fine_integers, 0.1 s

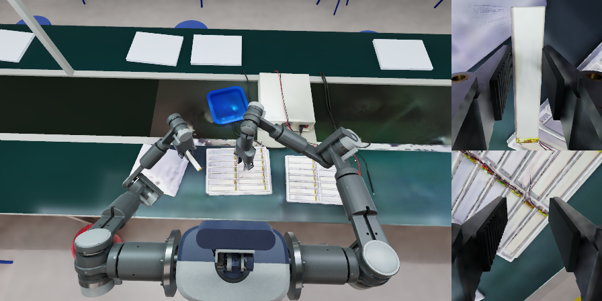R 410 -53 186, 0 0 -100, -78 -63 0, 35. L 493 206 82, -2 -5 -100, 63 -78 3, 23. Camera -19 22 1275, 42 0 -91, 2 -100 1
41045,-5276,18597,28287,-13575,-3,3466,49310,20552,8201,29202,10311,-597,2292

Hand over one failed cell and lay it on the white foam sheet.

41054,-5268,18596,28299,-13559,-1,3738,50130,25931,6713,29690,9056,-459,1148
